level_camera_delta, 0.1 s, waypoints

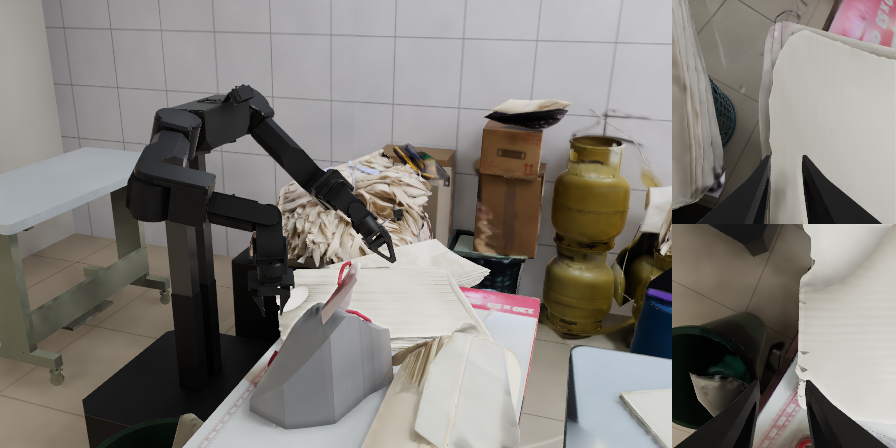R -146 699 1340, -1 99 13, 99 0 12, 36. L 154 716 1682, 60 78 -20, 8 -31 -95, 24. Camera 769, 0 34 94, 100 0 0

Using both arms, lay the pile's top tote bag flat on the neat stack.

R500500500500500500501 L498511502499500501499
